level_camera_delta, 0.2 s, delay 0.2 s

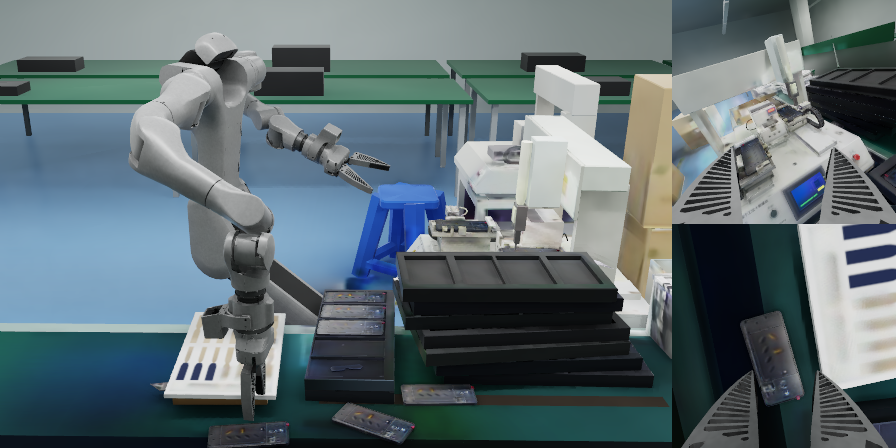R -164 847 1278, -1 100 5, 17 -4 98, 76. L 123 615 2071, 88 35 -32, -42 27 -87, 119. Camera 922, 0 34 94, 100 0 0

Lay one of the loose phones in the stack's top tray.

R495500493498488499507 L500500500500500500499
